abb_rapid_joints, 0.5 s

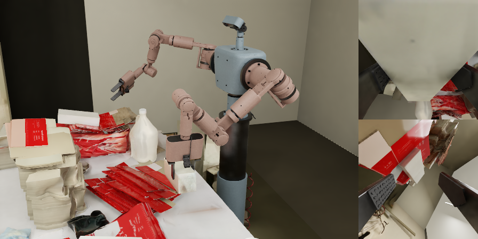R joints 9 59 -109 -77 -72 73 88, 573 -579 293, 78 49 -39, 4 59 81, 81. L joints -136 -97 82 -91 1 138 -85, 470 415 206, -1 -18 -98, 100 -6 0, 76. Camera 947 1676 941, -32 -88 -34, -94 34 0
T_ROB_R: MoveAbsJ [8.9,59.2,-109.3,-77.3,-72.0,72.9,87.5], vmax, fine, tool0;
T_ROB_R: g_MoveTo 80.8;
T_ROB_L: MoveAbsJ [-136.2,-97.3,81.6,-91.2,1.2,137.6,-85.1], vmax, fine, tool0;
T_ROB_L: g_MoveTo 76.0;

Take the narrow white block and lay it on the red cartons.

T_ROB_R: MoveAbsJ [8.5,63.4,-83.5,-89.4,-45.4,73.0,62.3], vmax, fine, tool0;
T_ROB_R: g_MoveTo 81.8;
T_ROB_L: g_MoveTo 34.9;
